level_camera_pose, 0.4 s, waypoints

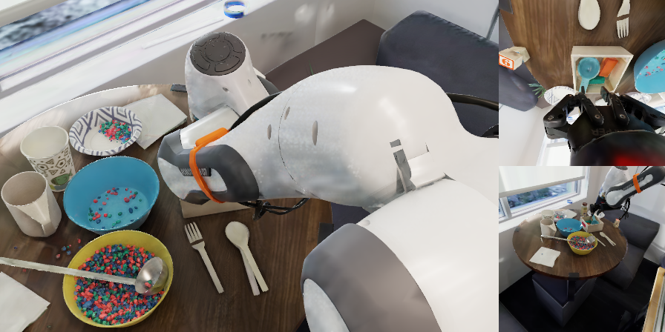R -69 681 654, -7 91 40, -99 0 -17, 43. Camera 787, -1 74 67, 100 2 0
R483670413493591540401500483043

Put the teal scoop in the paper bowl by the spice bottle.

R482678417493592539401500483044
